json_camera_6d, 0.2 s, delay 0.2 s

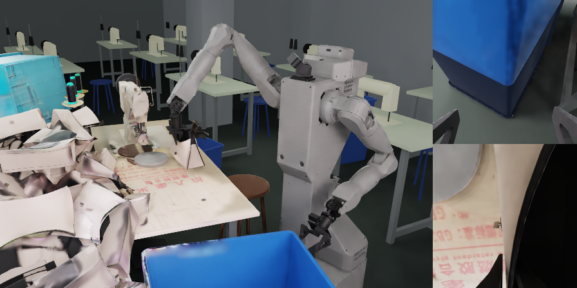R -211 -7 2181, 1 94 35, 95 -11 28, 9. L 399 436 1755, -63 70 -34, -67 -25 70, 89. Base. Head -46 48. Camera 879, 0 -94 -34
{"right": {"position": [-0.211, -0.007, 2.181], "rotation": [-0.301, -0.329, 0.895, 0.954, -0.115, 0.278], "gripper": 0.009}, "left": {"position": [0.399, 0.436, 1.755], "rotation": [-0.406, -0.665, -0.627, -0.665, -0.255, 0.702], "gripper": 0.089}, "base": [0.000, 0.000, 0.000], "head": [-0.797, 0.829]}

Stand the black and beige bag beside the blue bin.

{"right": {"position": [-0.216, -0.019, 2.172], "rotation": [-0.306, -0.330, 0.893, 0.952, -0.098, 0.290], "gripper": 0.000}, "left": {"position": [0.399, 0.436, 1.755], "rotation": [-0.405, -0.667, -0.625, -0.666, -0.253, 0.702], "gripper": 0.089}, "base": [0.000, 0.000, 0.000], "head": [-0.797, 0.829]}
